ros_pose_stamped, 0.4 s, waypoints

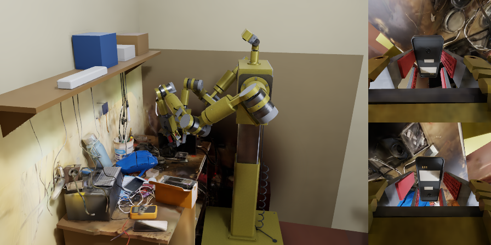R 408 -23 154, 10 15 -98, -82 57 0, 59. L 434 16 151, -20 -27 -94, 82 -58 -1, 50. Camera 126 1768 928, 13 -93 -34, -99 -14 0
right_pose: {position: {x: 0.4082, y: -0.0230, z: 0.1543}, orientation: {x: -0.462, y: 0.882, z: 0.041, w: 0.080}}
right_gripper: {position: 0.0588}
left_pose: {position: {x: 0.4339, y: 0.0164, z: 0.1506}, orientation: {x: 0.874, y: 0.454, z: -0.155, w: 0.076}}
left_gripper: {position: 0.0496}

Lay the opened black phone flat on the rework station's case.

right_pose: {position: {x: 0.4096, y: -0.0227, z: 0.1495}, orientation: {x: -0.462, y: 0.883, z: 0.040, w: 0.079}}
right_gripper: {position: 0.0587}
left_pose: {position: {x: 0.4339, y: 0.0164, z: 0.1507}, orientation: {x: 0.874, y: 0.454, z: -0.155, w: 0.077}}
left_gripper: {position: 0.0455}
